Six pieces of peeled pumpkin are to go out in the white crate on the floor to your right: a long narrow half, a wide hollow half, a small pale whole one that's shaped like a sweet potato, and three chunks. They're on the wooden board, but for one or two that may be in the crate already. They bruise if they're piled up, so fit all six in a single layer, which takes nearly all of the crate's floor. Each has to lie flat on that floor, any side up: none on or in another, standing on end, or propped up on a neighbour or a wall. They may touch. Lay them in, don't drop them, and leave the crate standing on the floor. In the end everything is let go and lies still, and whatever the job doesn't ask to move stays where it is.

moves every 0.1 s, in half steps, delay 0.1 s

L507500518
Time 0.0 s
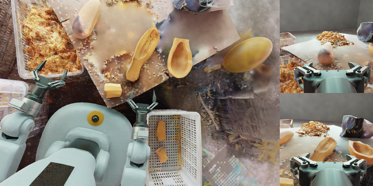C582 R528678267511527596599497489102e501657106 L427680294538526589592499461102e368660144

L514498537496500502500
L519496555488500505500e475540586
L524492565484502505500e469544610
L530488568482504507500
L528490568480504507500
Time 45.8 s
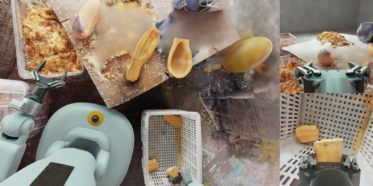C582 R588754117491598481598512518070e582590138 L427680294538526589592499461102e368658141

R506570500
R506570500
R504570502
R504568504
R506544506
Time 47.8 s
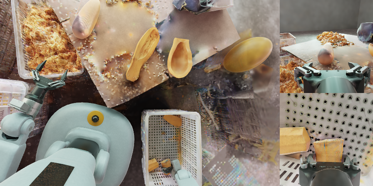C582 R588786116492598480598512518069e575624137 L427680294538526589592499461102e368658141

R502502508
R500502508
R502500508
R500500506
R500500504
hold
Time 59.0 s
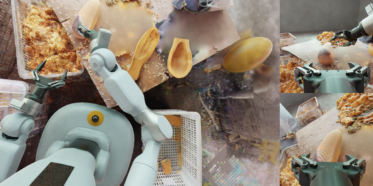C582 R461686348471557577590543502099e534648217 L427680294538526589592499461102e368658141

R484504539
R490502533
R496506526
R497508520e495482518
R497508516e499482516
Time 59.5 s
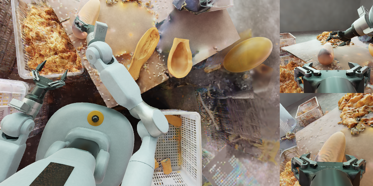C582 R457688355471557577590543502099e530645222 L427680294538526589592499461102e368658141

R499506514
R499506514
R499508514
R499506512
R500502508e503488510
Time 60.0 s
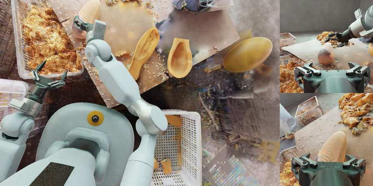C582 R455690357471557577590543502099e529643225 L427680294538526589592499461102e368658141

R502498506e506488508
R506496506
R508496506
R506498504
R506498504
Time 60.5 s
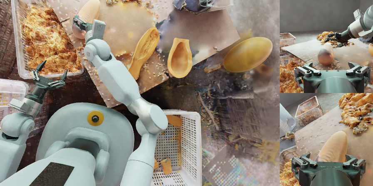C582 R455690358471557577590543502099e529642226 L427680294538526589592499461102e368658141

R504498502
hold
hold
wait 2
R494512500
R488526503502502500500
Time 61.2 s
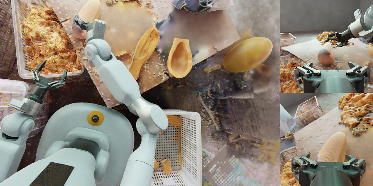C582 R456690358472556578590543502100e528643226 L427680294538526589592499461102e368658141

R480544501
R476554495
R486540495
R488532497
R486530499
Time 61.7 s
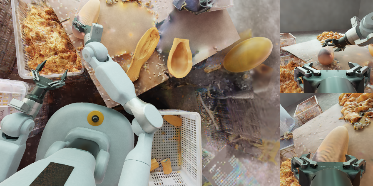C582 R452698359472555579590543502100e524644226 L427680294538526589592499461102e368658141

R484532497e487496509
R492522496e496492508
R496514500
R494510500
R492516498
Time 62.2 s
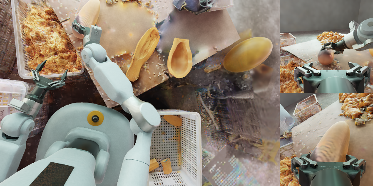C582 R450703359472556578590543502100e522644227 L427680294538526589592499461102e368658141

R490516499
R492518496
R492520496
R494516496e496492508
R498514494e500492506
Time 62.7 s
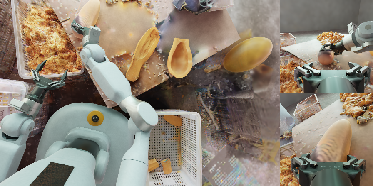C582 R448705359472555579590544502100e520644228 L427680294538526589592499461102e368658141

R502508496
R502508498
R502508498
R502506498
R502506498
R502506498
R502506498
R502504498
R502504498
R500504498
R500504498
R502504498
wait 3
R500502498500502500460
R500502498500502500460
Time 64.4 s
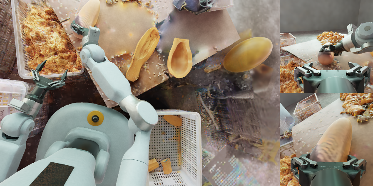C582 R448705359472555578590543502099e520643228 L427680294538526589592499461102e368658141

R502504500500502500460
R502504500500502500460
R502504500500502500460
hold
R502504500
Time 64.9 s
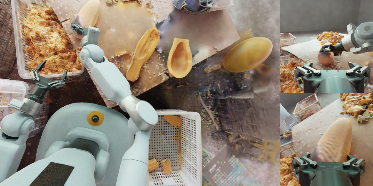C582 R448705359473555579591542502098e522643228 L427680294538526589592499461102e368658141

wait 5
R502504500
hold
R502504500
R502504500
R502504500
hold
R509496489
R517488479
R530484462500498500490
R539484454500496502460
R545488449500492502460
R553500447500490498460
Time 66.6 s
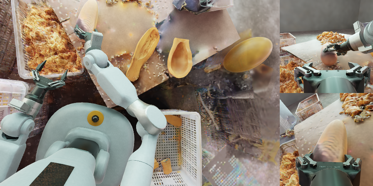C582 R452701350468555577590544506080e532644222 L427680294538526589592499461102e368658141

R561510444498490498460
R567520442498490496460
R568530438496488494460
R568536434494488494460
R572538434494490494460
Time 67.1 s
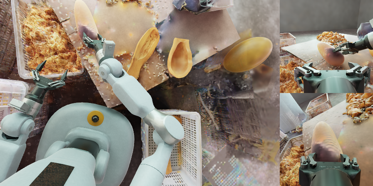C582 R460697338457552574587545519068e548641213 L427680294538526589592499461102e368658141

R572542432494490492460
R572542432494490492460
R570542432494490492460e551490441
R557542450492494492460e531498456
R551546455492496494460
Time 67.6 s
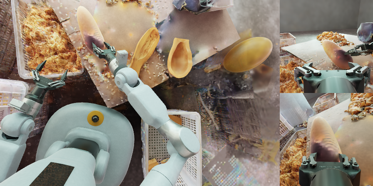C582 R470697326450552570585543529061e560638202 L427680294538526589592499461102e368658141

R549548453492496494460
R534522464498496498460
R511496487502498500472
R500500500500500500485
R500500500
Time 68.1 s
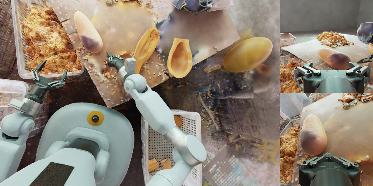C582 R479707317452559565587541528000e564637196 L427680294538526589592499461102e368658141

R500494502
R494484506
R490482509
R490482509
R490464509
R490446509
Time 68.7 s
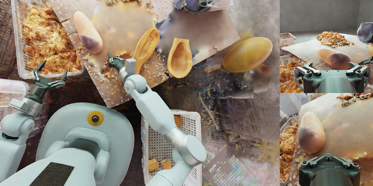C582 R480708316452559564587541527000e565636197 L427680294538526589592499461102e368658141

R493422510504496498521
R491406515504494494521
R476396530505490484540
R464398538505484476535
R449410547505482476540
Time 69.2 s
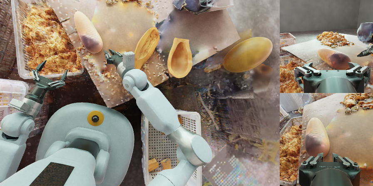C582 R478692319455566560589530533041e565629203 L427680294538526589592499461102e368658141

R449430553505486478532
R449456553503488478540e463440588
R449468553503488478530e457432589
R453476557505488476525
R451482555505490478513
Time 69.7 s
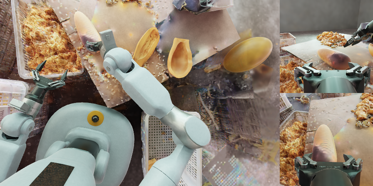C582 R466684330464575556589511543095e555618222 L427680294538526589592499461102e368658141

R451488553505490478506e436446572
R451490551505490480500e436438568
R472486538505494486500
R476490530504496492500
R476498530502496492500e460458532
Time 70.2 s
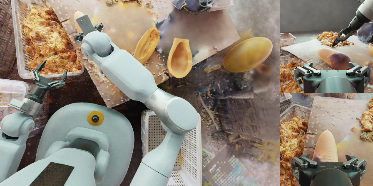C582 R458685339473579555587497549101e542609236 L427680294538526589592499461102e368658141

R468496528502496492500e454450535
R478490527504496492500
R483494521
R485500515e479468515
R485500513e479462515
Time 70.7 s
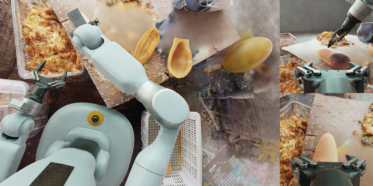C582 R453687343474580554586494550101e534603241 L427680294538526589592499461102e368658141

R489496515
R487498515
R485500513
R487498509e483476509
R488496505e488474507
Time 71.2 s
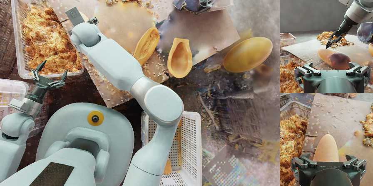C582 R451689345475580554586494550101e530600243 L427680294538526589592499461102e368658141

R494488506
R492488504
R490490503
R490490503
R492492500
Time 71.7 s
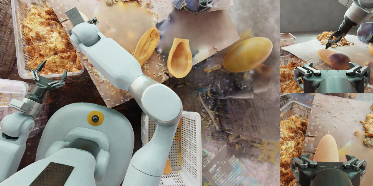C582 R451688346475580555586492550101e529597244 L427680294538526589592499461102e368658141

R492494500
R494496500
hold
hold
hold
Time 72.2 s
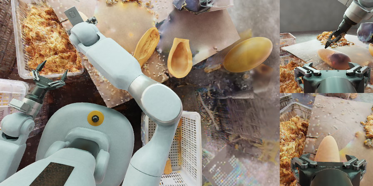C582 R450688346475580555586493551101e529598244 L427680294538526589592499461102e368658141

R504518500500500498500
R508536498
R512560495500502496500
R514568495
R508548496
R508542500
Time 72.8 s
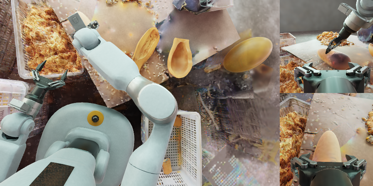C582 R452698345476580555586491550101e527602244 L427680294538526589592499461102e368658141

R506540504
R506544500
R504528498
R504522500
R504522502
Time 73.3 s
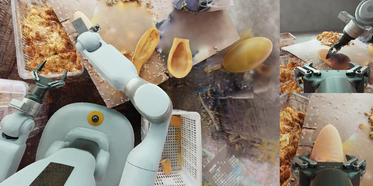C582 R452704346476580555586491550101e526606244 L427680294538526589592499461102e368658141

R506524500
R504522498
R504516498
R502516500
R502518500
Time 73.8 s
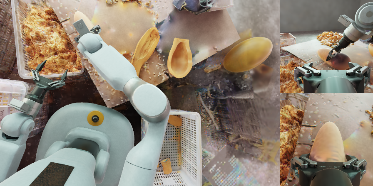C582 R453708346476580555586491550101e524608244 L427680294538526589592499461102e368658141

R504520500
R504514498498502498460
R504508498498502498460
R502504498500500500460
R504504500500500500460
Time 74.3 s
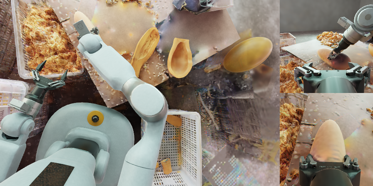C582 R453710346477580555586491550068e524609244 L427680294538526589592499461102e368658141

R502504500500500500460
R502504500500500500460
R502504500500500500460
R502504500
R502504500
R502504500
R502504500
R502504500
R502504500
R502504500
R502504500
R502504500
R502504500
R502504500
R502504500
R502504500
R502488500
R502472500
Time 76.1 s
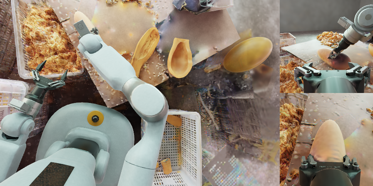C582 R453710346476580555586491550068e525607244 L427680294538526589592499461102e368658141

R506442494
R508412496
R519386491506500502490
R531370484510500501490
R536396474508500502490
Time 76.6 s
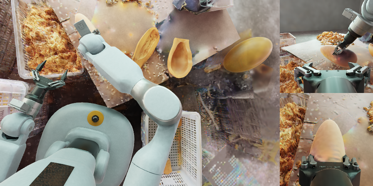C582 R459697338478583552586491550066e535600241 L427680294538526589592499461102e368658141

R532424470506500504490
R530442464506498504490
R532446464506496502490e548444471
R536452468508496502490e544438469
R540456470508496500490
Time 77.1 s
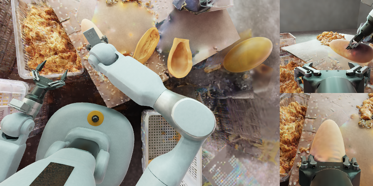C582 R469690324476583551585492552066e550591233 L427680294538526589592499461102e368658141

R542464465508496502490
R540466466508496502490
R540470464506496502490e542462457
R538472466506494502490e538460458
R540472468508494502490
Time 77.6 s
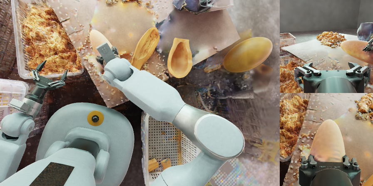C582 R480689310474583550583492555066e561584222 L427680294538526589592499461102e368658141

R542474467508496502490
R540476466506496502490
R536476464506494502490
R538476466508494502490
R538476468508496502490
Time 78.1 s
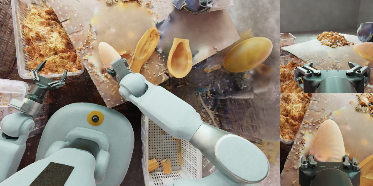C582 R492690296472583549580492559066e571581210 L427680294538526589592499461102e368658141

R538478466506496502490e531478442
R538478466506494504490e528478440
R540478466508494502490
R542480467508496502490
R538480466506496502490
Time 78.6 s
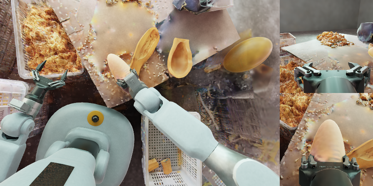C582 R504692283470583548577492563066e579578194 L427680294538526589592499461102e368658141

R536480464506494502490
R538480466506494502490
R540482466506496504490
R538480466506496502490
R538480466506496502490
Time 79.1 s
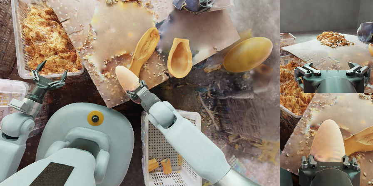C582 R515693269468583546574492567066e584579175 L427680294538526589592499461102e368658141

R538482466506494502490
R540484466506496502490
R538482466508496502490e502532400
R536482466508496504490e496538396
R538484464506496504490
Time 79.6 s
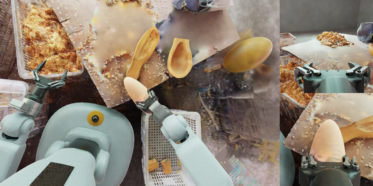C582 R526694255465583544570492571066e584585152 L427680294538526589592499461102e368658141

R538484468506496502490
R542482469506496502490
R544484469506496502490
R544484469508498502490
R544480473510496501490
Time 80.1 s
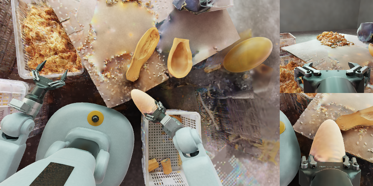C582 R536695241463583541566493574066e579596129 L427680294538526589592499461102e368658141

R544482469508496502490e468516438
R546488465506496500490e471504448
R548492461504496500490
R546492459504496500490
R546492461506496500490
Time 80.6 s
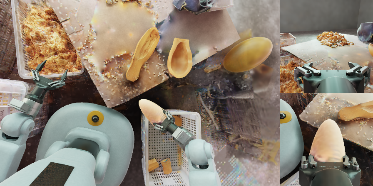C582 R547696228460583540563492578066e571600114 L427680294538526589592499461102e368658141

R546492463506496500490
R548496461504496500490e480490473
R548496463504496500490e485486479
R548500461
R548504459504496500490
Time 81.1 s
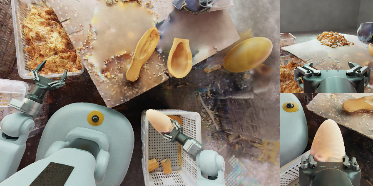C582 R558698215459582539559492580066e565600107 L427680294538526589592499461102e368658141

R546508461
R546510465
R529502484e500488498
R521508489504498500490e506486504
R518508493504496500490
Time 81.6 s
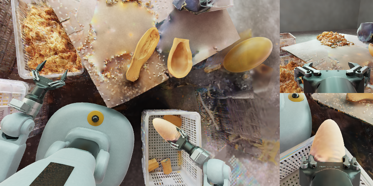C582 R566703205458582538557491582066e563599104 L427680294538526589592499461102e368658141

R521512491
R516508495
R508506504
R507504510506500502490
R505504510
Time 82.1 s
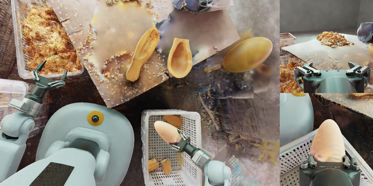C582 R570708200458583537557492582066e564598105 L427680294538526589592499461102e368658141

R505502514
R503500516
R503500516
R505500516
R503496518
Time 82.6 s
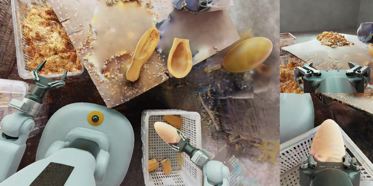C582 R571711199457583537557492582066e565598106 L427680294538526589592499461102e368658141

R503490518
R501488520
R501488520e504494506
R501486520
R501486518
